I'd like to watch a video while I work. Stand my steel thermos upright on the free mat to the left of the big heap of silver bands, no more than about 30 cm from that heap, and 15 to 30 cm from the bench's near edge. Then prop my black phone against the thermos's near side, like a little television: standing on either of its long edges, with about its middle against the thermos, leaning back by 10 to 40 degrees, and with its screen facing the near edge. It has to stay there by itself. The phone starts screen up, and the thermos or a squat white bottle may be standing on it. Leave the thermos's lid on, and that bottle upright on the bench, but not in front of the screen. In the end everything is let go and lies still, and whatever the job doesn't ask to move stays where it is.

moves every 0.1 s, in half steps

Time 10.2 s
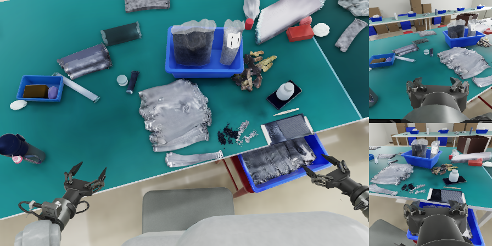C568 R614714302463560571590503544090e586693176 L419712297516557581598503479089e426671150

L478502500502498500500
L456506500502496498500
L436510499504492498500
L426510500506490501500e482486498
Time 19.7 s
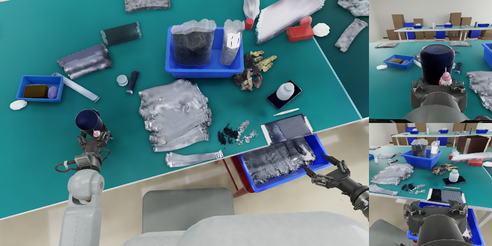C568 R614714302463560571590503544090e586693176 L409725341479544587597501523070e421700186

L577498521
L567498518500500500490
L549508512
L537514511e497504516
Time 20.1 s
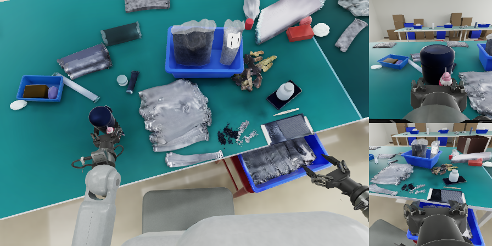C568 R614714302463560571590503544090e586693176 L420726344478543587597500524070e424703190

L529520508500500500490e487500513
L524518506
L518510504
L510510501
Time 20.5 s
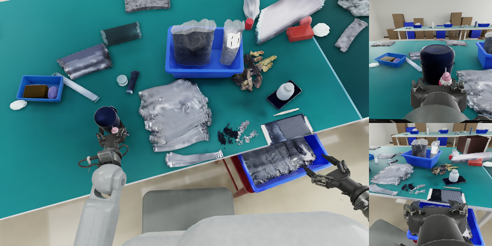C568 R614714302463560571590503544090e586693176 L423729345478544587597500525070e423703192

L506510501e479494506
L508514501e475492506
L506512501
L508512501
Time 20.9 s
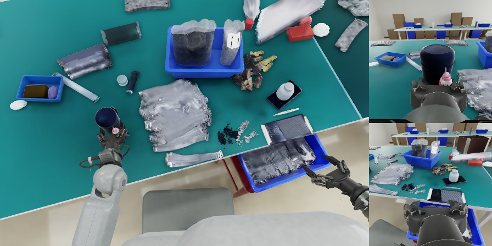C568 R614714302463560571590503544090e586693176 L423731345477543587597500525070e419701192

L508510501
L508510501e483494507
L506506501500500500520e483494507
L506502501500500502520
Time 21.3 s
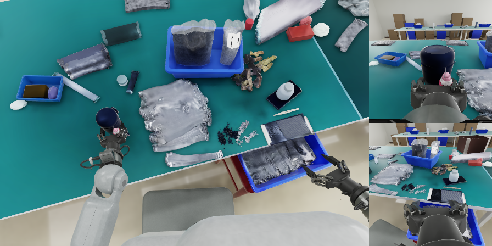C568 R614714302463560571590503544090e586693176 L423731346477543588597500526077e417701193

L506504499498500502518
L509516493496502500506
L511516493
L506514495
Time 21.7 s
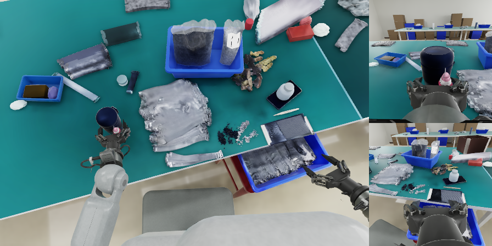C568 R614714302463560571590503544090e586693176 L424731346477543587597500525089e417701193

L504508496
L502506498
hold
hold
